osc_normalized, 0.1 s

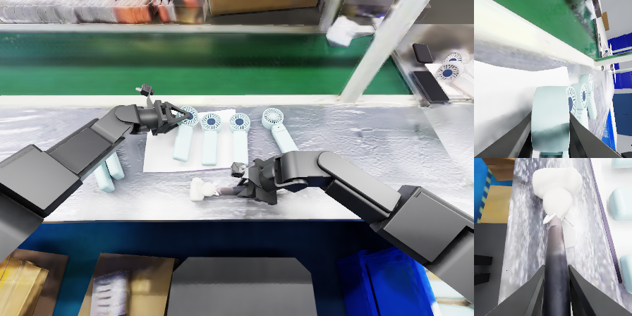R 419 13 25, 2 65 -76, 100 0 2, 26. L 646 188 51, 46 -76 -45, -11 -56 82, 31. Base. Camera 217 26 549, 50 0 -87, 0 -100 0

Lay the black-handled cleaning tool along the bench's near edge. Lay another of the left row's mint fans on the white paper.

[-0.014, 0.015, -0.008, -0.001, 0.007, 0.006, 1.00, 0.000, 0.002, -0.009, 0.000, 0.003, 0.004, 1.00, 0.000, 0.000, 0.000]
